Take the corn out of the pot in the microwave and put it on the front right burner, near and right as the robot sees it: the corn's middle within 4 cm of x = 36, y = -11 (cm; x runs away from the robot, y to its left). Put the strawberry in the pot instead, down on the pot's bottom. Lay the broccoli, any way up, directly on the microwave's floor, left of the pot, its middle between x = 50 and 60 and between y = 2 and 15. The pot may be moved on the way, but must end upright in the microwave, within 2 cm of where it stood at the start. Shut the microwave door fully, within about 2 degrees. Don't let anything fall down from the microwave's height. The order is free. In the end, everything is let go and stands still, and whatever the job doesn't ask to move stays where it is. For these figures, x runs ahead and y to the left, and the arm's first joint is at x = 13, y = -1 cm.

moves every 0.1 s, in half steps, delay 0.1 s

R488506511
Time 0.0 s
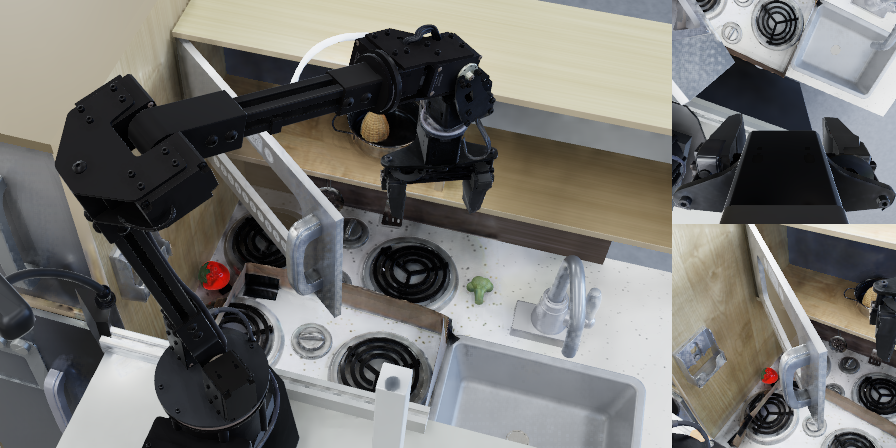C551 R522667384499600498401499489056

R472520523502502501500
R449540548500502500485
R430554567498500501486
R416550575498494501485
R412544572498494499491
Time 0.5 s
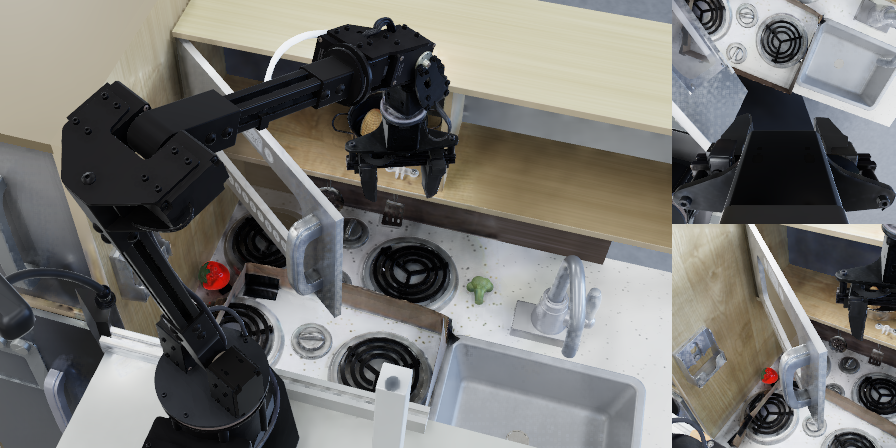C551 R513671394502600501400502493041

R409534549499496502494
R407520525499498502500
R410510495499502502500
R410506472499504502500
R408504465498506501500
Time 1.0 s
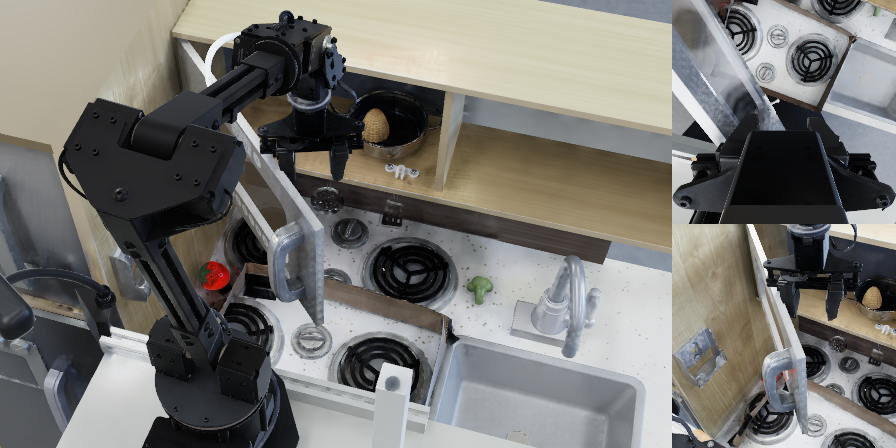C551 R492677401502600500400502496034

R408504467498506501500
R408504473498506501500
R407504481499504502500
R421504492498502499500
R432504499498500499500
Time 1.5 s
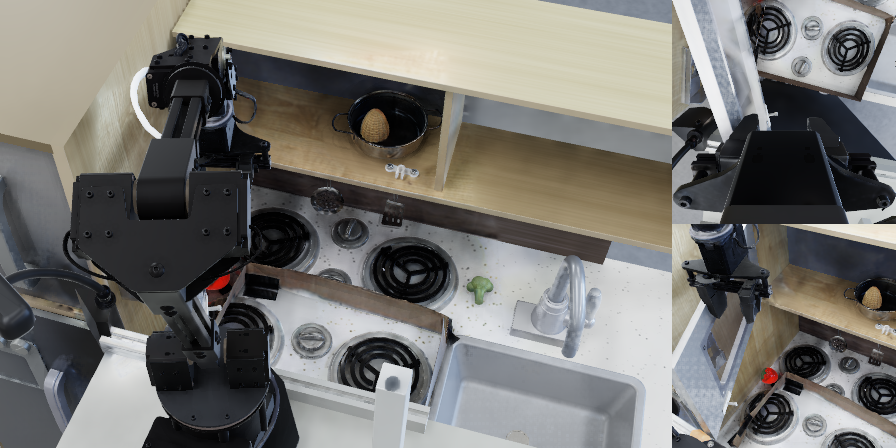C551 R471676397501600502400501506034

R452504501
R470506497498500501500
R486508498
R492508498
R495508496
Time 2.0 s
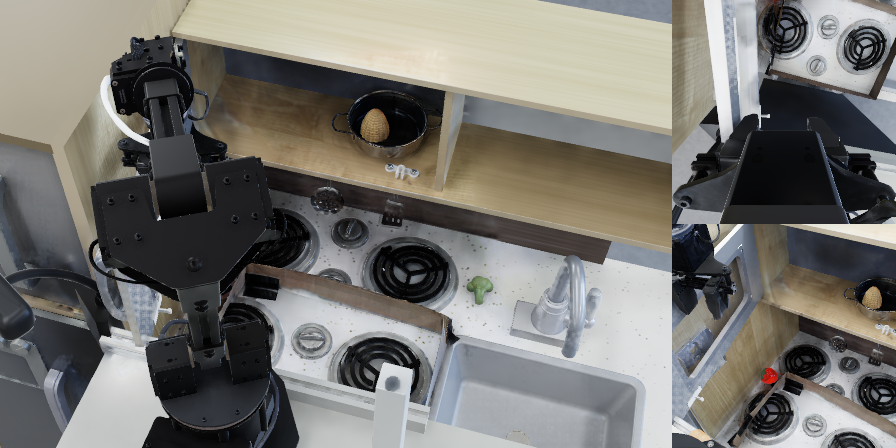C551 R463676396501600503400501506034

R497508497
R496508499
R497508497
R497506497
R499504498
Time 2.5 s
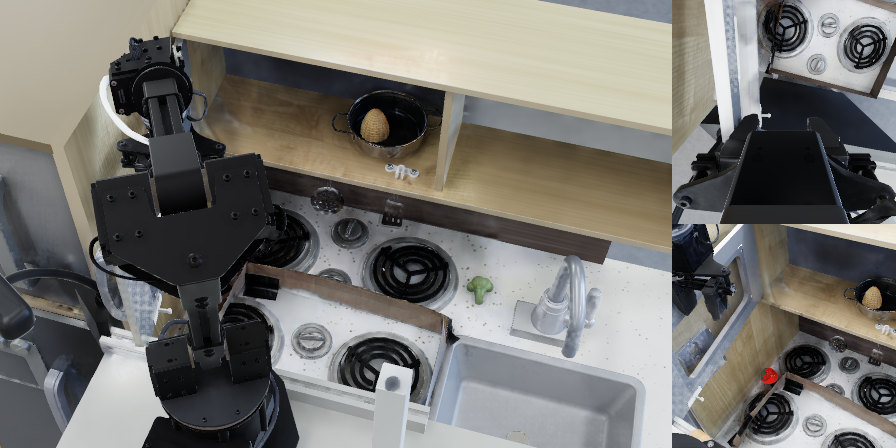C551 R463676396501600502400501507034

hold
hold
hold
R520506510504500501500
R538512519510500503500
R564516539521504500500
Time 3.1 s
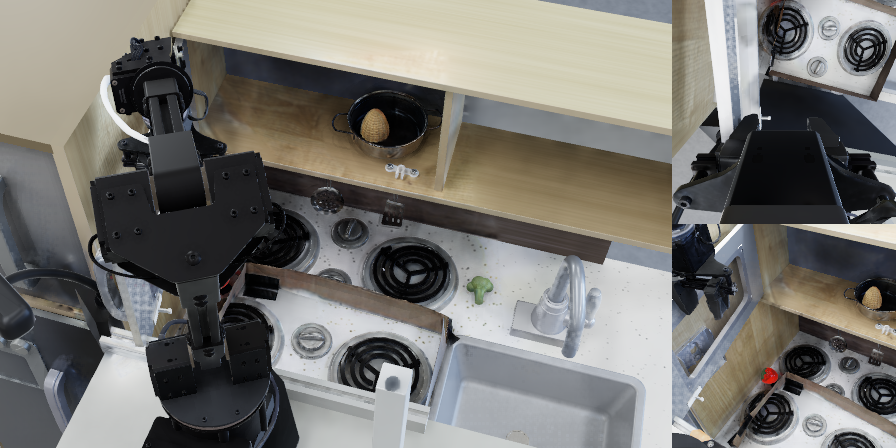C551 R463677397501600503400501506034

R584522549528510498500
R585530558533514495500
R579536558535516494500
R569542557538516492500
R562542558538518492500
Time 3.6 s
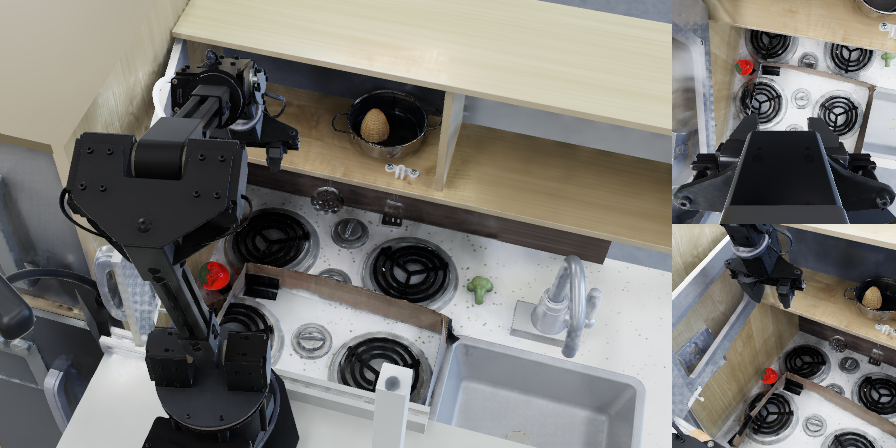C551 R481682414506593536401501512034

R559540548536516490500
R559538542538516490500
R559530534536516490500
R561528528534516489500
R560518538532514489500
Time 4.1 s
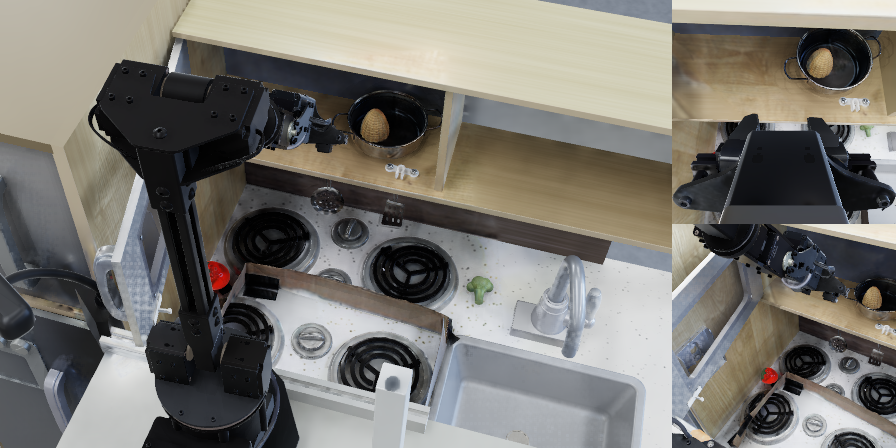C551 R494689428519571568403502525034

R561512547531514488500
R561514555524512488500
R559516563520508489500
R556522564515508492500
R554524566512506493500
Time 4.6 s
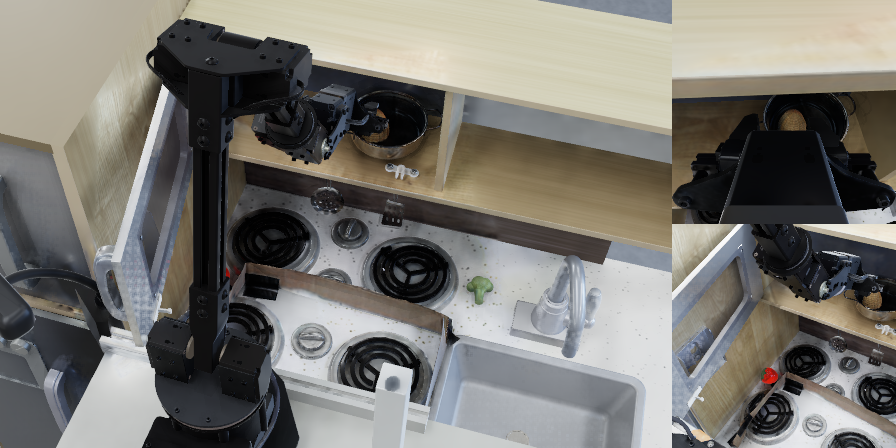C551 R506692443530550581406501534034

R540520547508504494500
R530516525505504497500
R518508509
R514500502
R511496499
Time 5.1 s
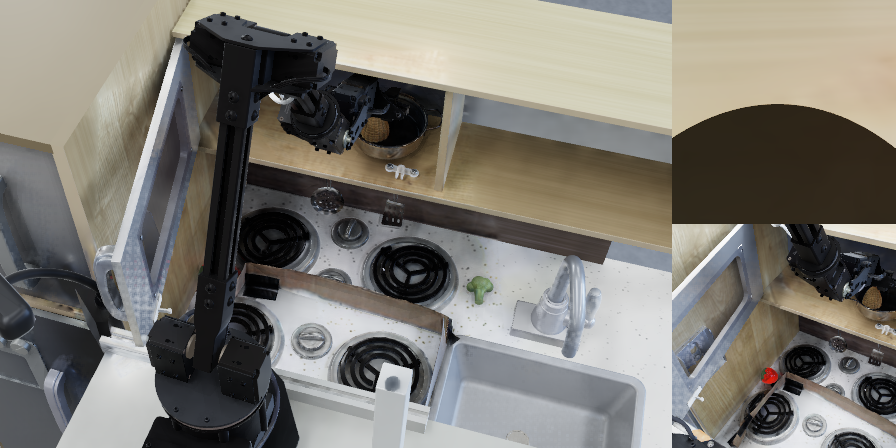C551 R512696452533545583407502536034

R511496499
R511498499
R511496499
R506496500
R504498499
hold
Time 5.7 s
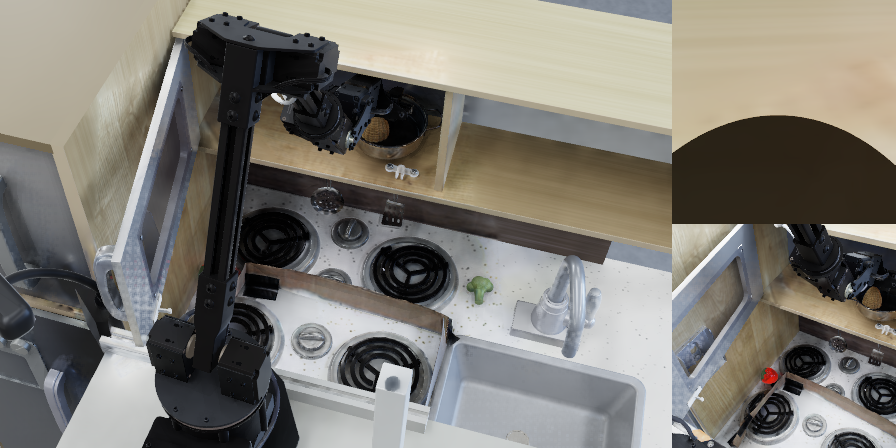C551 R513695452534545583407502537034

hold
R502514501489500503500
R500530500479500507500
R506542502474502511500
R511548499469504512500
R513540498474504509500
